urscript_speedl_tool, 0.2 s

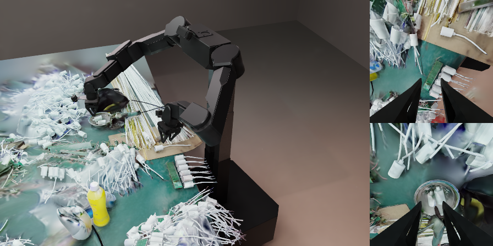R -486 1130 1753, -1 100 -3, -8 3 100, 42. L -82 1062 1418, -22 98 -1, 77 18 61, 39. Base. Camera 1217, 0 56 83, 100 0 0

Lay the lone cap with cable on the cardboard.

speedl(in_tool([0.013, -0.138, -0.001, 0.02, 0.20, 0.55]), a=5) # right
rq_move(146) # right
speedl(in_tool([0.000, 0.000, 0.000, 0.00, 0.00, 0.00]), a=5) # left
rq_move(153) # left
set_base([0.000, 0.000, 0.00])
